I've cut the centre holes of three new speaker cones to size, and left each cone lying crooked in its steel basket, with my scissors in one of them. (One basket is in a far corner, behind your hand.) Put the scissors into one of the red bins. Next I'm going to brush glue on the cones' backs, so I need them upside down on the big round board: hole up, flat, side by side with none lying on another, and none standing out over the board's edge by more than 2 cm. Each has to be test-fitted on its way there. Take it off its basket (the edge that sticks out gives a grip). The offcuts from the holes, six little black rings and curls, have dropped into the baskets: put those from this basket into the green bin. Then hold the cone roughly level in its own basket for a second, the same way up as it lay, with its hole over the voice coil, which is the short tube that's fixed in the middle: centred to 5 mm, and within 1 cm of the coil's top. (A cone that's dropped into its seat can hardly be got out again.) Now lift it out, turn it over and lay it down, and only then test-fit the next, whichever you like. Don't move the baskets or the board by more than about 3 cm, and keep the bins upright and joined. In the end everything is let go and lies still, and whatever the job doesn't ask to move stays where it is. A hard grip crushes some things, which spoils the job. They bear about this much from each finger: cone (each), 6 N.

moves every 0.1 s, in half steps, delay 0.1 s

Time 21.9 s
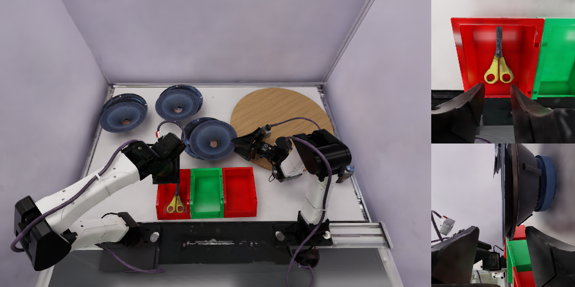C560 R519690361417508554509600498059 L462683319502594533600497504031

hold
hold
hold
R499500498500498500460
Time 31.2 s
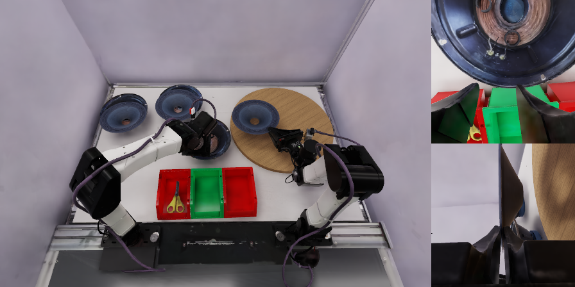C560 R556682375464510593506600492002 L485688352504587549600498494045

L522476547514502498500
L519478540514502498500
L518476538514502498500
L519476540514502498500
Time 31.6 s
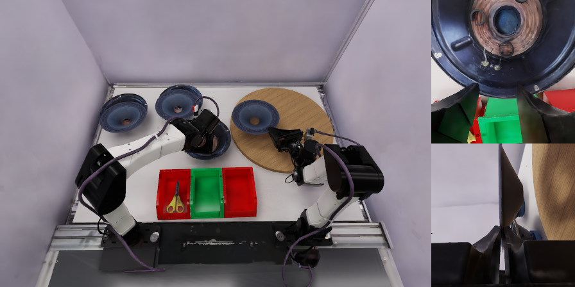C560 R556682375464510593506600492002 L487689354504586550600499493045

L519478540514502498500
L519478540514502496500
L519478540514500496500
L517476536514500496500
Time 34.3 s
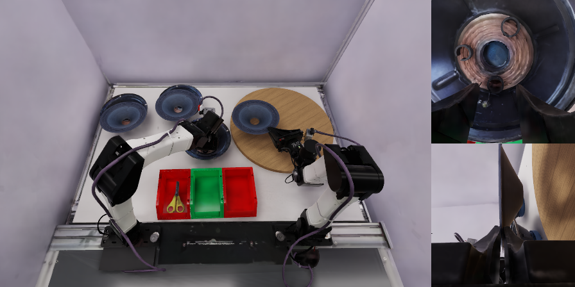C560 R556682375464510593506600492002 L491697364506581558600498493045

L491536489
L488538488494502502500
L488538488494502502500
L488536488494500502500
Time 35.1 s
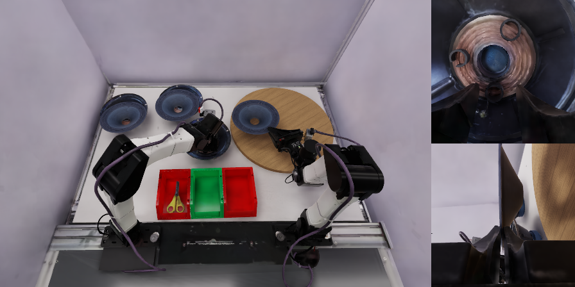C560 R556682375464510593506600492002 L491700365506581558600497493045

L489524483493500503500
L489524483493500503500
L489522485493500503500
L493514488
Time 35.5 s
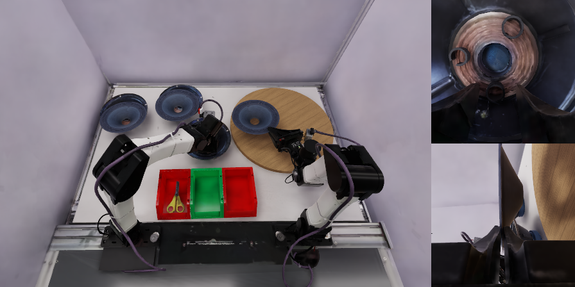C560 R556682375464510593506600492002 L490703364505582557600499493045

L497506493
L500502496
hold
hold
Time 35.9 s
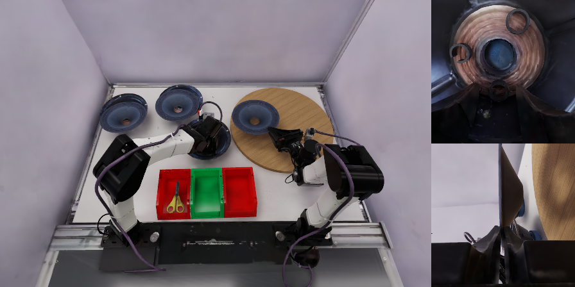C560 R556682375464510593506600492002 L490703363505582556600499493045

hold
hold
hold
hold
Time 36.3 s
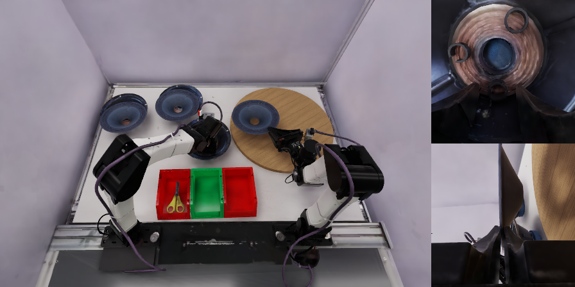C560 R556682375464510593506600492002 L490704363505583556600499493045

L500498500500500500464
L500498500500500500464
L500498500500500500474
L500498500500500500488
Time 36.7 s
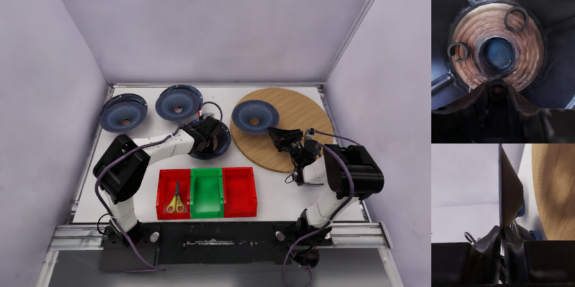C560 R556682375464510593506600492002 L490704363505583556600499493022

L501498502500500500488
L501498502502500499488
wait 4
L501486502
L501474502
L500450500
L502428499
L504398488500500500490
L509372481
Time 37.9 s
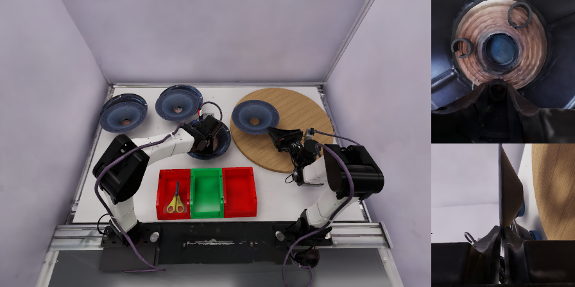C560 R556682375464510593506600492002 L489701362503584554600501493022

L516390450500500496490
L518422423497500497490
L521454400492502501490
L518470393490500502490
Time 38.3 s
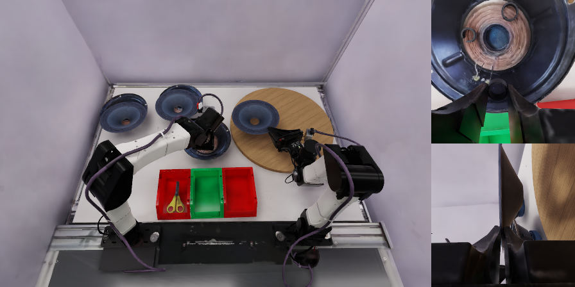C560 R556682375464510593506600492002 L492688355506585553600498492022

L508476395489498505490
L498476403492496506490
L490484402494496507490
L484494400495494509490
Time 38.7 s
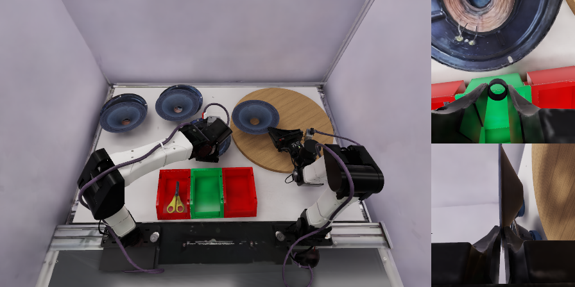C560 R556682375464510593506600492002 L495685341507588548599498490022

L480498417495494509490
L482518432499494507490
L482538447500494506490
L482558462502496506490
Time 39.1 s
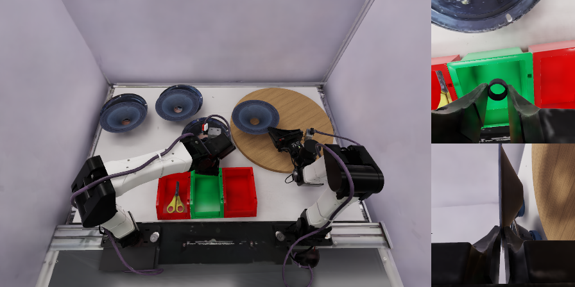C560 R556682375464510593506600492002 L493689328503590543600501491022

L497556482
L507534501509498496490
L513528510511498495490
L513528510509498496490
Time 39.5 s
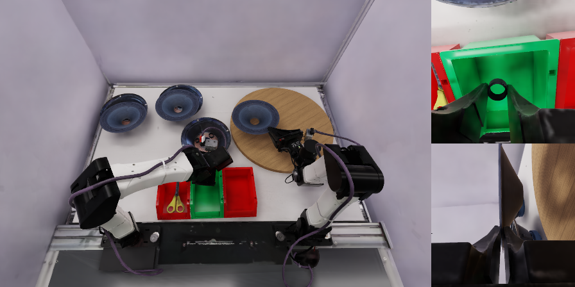C560 R556682375464510593506600492002 L491697325502591542600502492022

L508534508508498499490
L504528505505500502490
L504524505505500502490
L504520505505500502490
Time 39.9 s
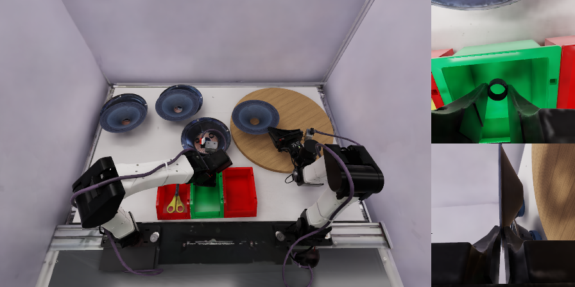C560 R556682375464510593506599492002 L492701326503590543600501493022

L501524502505500502490
L498526501504500505490
L498526501504500505490
L501524502506500504490
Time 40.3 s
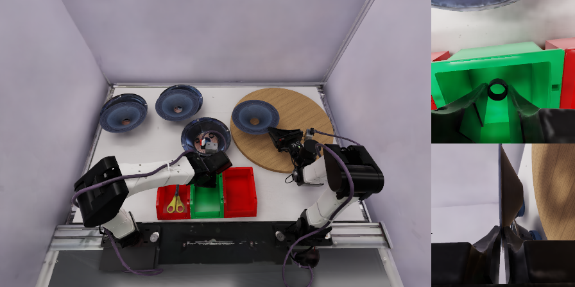C560 R556682375464510593506599492002 L492703326503590543600500493022

L501520502506500504490
L501514502506500504490
L501508502506500504490
L498506501506500504490
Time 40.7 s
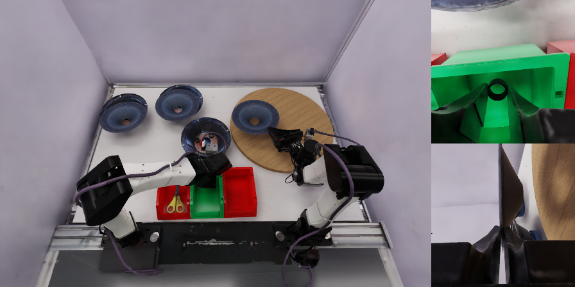C560 R556682375464510593506599492002 L493705326503590544600500493022

L497506499504500505490
L497506499
L497504499
hold
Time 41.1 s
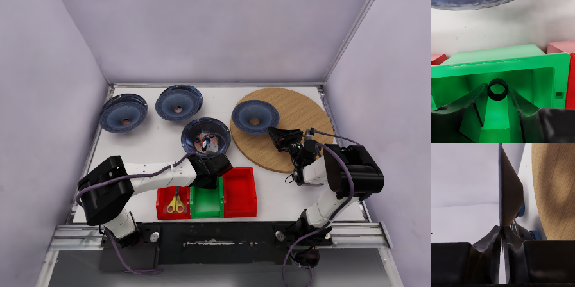C560 R556682375464510593506599492002 L492706326502589545600502493022

hold
hold
hold
hold
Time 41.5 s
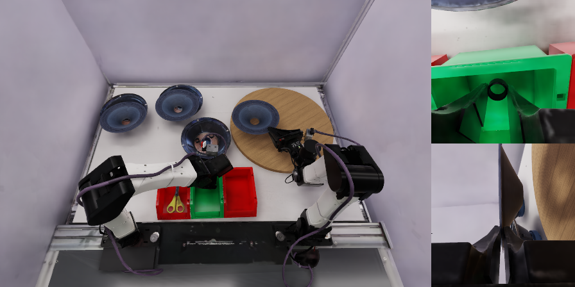C560 R556682375464510593506599492002 L492706326501589546600502493022

L500500500500500500517
L500500500500500500517
L500500500500500500515
hold
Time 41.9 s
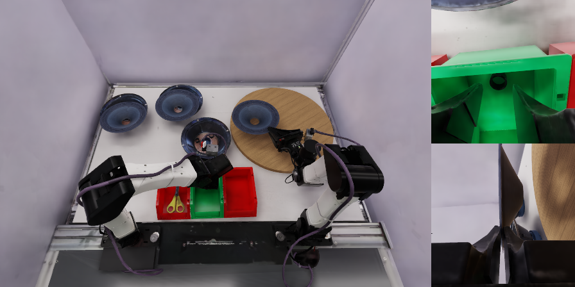C560 R556682375464510593506599492002 L492706326501589546600502493038

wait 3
L500482500
L502464499
L502430499
L505396502
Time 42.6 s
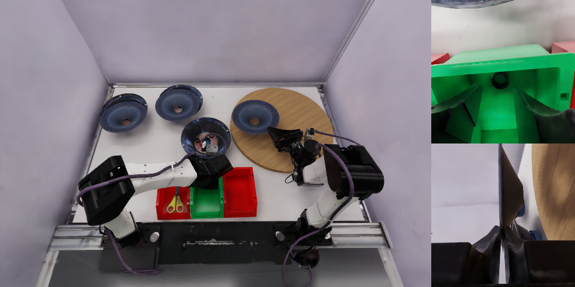C560 R556682375464510593506599492002 L491705325499590544600505493038

L519376529503506492507
L523376549502510490507
L519410570501516493506
L513442583498520494500
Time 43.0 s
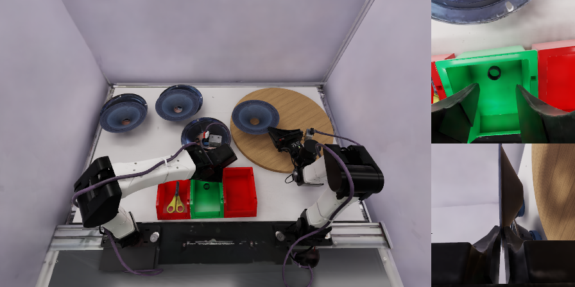C560 R556682375464510593506599492002 L496689331505588548600500491045

L510474570495520498500
L514490570496524500500
L522486578500528496500
L526478572502524490500
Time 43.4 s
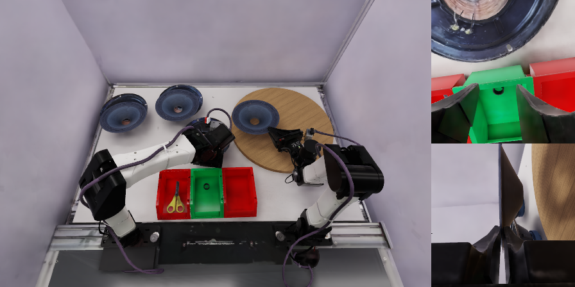C560 R556682375464510593506599492002 L495688342505589546599502484045

L525474585505524487500
L525476591508526488500
L525478574508522488500
L521478582510522487500
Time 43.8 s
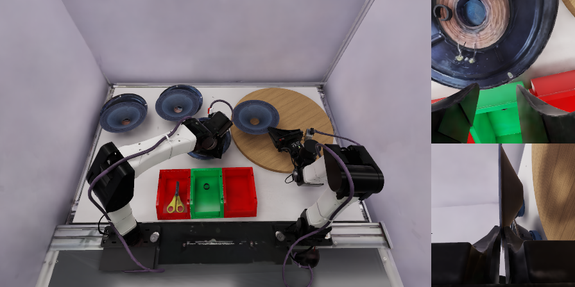C560 R556682375464510593506599492002 L496688353510588546597501477045

L518478584512524488500
L517474597514524488500
L514476605516524487500
L512478601516524487500
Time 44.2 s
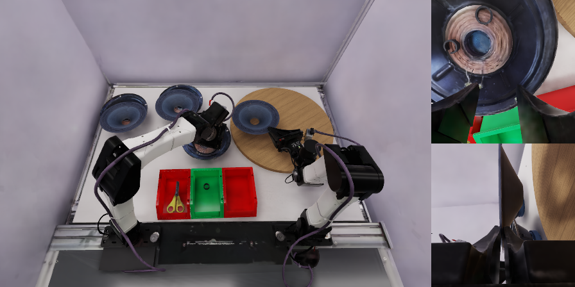C560 R556682375464510593506599492002 L495689363514587548596501471045

L512480595517524489500
L511484589517522489500
L511488584517522489500
L515502567515518489500
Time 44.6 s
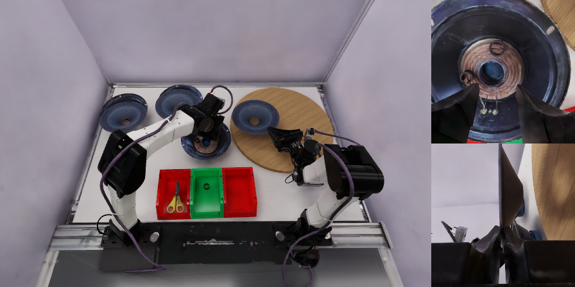C560 R556682375464510593506599492002 L494691373517585551594502465045

L520512552512514488500
L523516540511512489500
L521524530508510488500
L516532524505508491500
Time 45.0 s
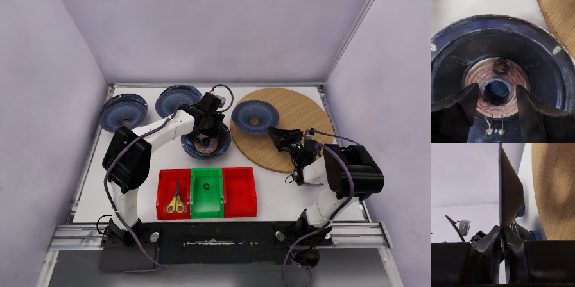C560 R556682375464510593506599492002 L495694378520582553592502462045

L513532521503506492500
L513520521503506492500
L512512519505506491500
L510510518505506491500
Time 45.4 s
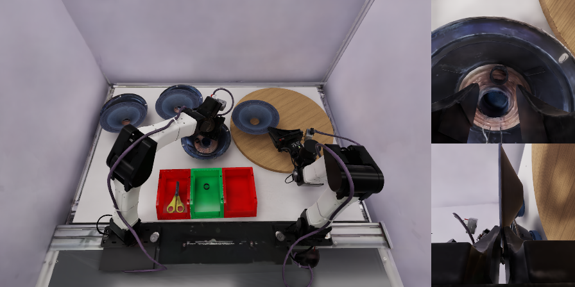C560 R556682375464510593506599492002 L496700379520582553592502462045

L509510516503506492500
L509512516503506492500
L509514516503506492500
L508512514503506492500
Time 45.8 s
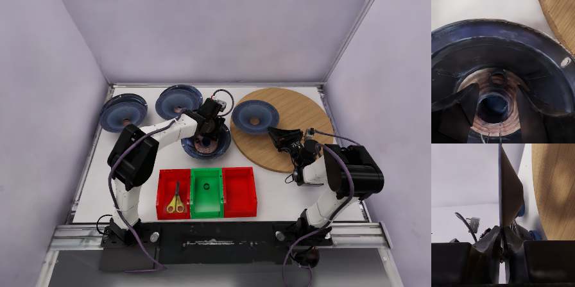C560 R556682375464510593506599492002 L496702380521582554592502461045

L508510514501506493500
L508504514501506493500
L508500514501506493500
L508496514503506492500
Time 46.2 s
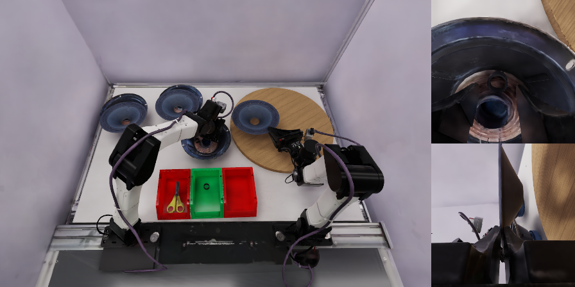C560 R556682375464510593506599492002 L496704380521582554592502461045

L508496514503506492500
L507496512501506493500
L505498513501506493500
L504498509501506493500
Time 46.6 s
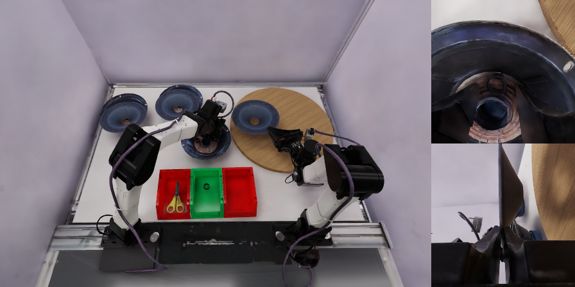C560 R556682375464510593506599492002 L497703380522581554592501460045

L502498510
L502498506
hold
hold
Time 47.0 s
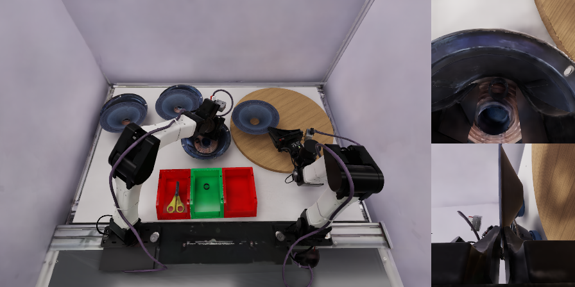C560 R556682375464510593506599492002 L497703382525580554591499459045

hold
hold
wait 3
L499498498499498503464
L499498498499498503464
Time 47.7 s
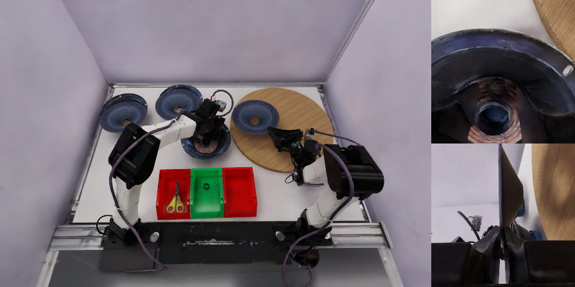C560 R556682375464510593506599492002 L497703382526580554591499459037

L499498498499498503474
L499498498498498501488
L499498498498500501488
L499498498498500501488
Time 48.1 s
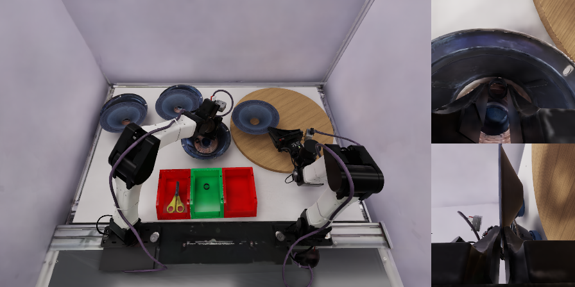C560 R556682375464510593506599492002 L497703381526580554591499459022

hold
hold
hold
hold
hold
